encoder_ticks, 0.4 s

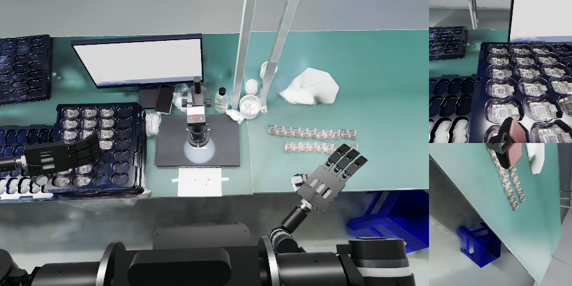R joints 95 -77 -131 -111 -90 86 63, 350 -484 274, 93 0 -36, -1 -100 -1, 117, tips -37 84 167, 68 210 227, 65 238 202, 64 257 170. L joints 37 26 135 77 40 74 122, 478 531 233, -22 -27 -94, -83 56 3, 115, tips -31 -93 163, 59 -216 209, 44 -241 185, 42 -259 152. Camera 60 -48 1466, 34 -2 -94, -4 -100 1
3123,1170,555,791,1018,3028,2768,117,-37,84,167,68,210,227,65,238,202,64,257,170,2466,2339,3586,2921,2500,2885,3431,115,-31,-93,163,59,-216,209,44,-241,185,42,-259,152

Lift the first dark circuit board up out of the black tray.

3123,1170,555,791,1018,3028,2768,117,-37,85,167,68,210,227,65,238,202,64,257,170,2457,2330,3583,2904,2494,2907,3433,115,-31,-93,163,59,-216,210,45,-241,185,43,-259,152
